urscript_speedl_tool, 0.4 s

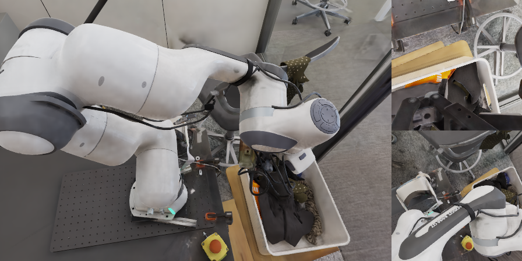R 193 650 348, -13 95 28, 15 -26 95, 88. Camera 1028, 0 83 56, 100 0 0

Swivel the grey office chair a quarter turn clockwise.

speedl(in_tool([-0.077, 0.149, -0.093, 0.25, -0.03, -0.32]), a=5)
rq_move(52)
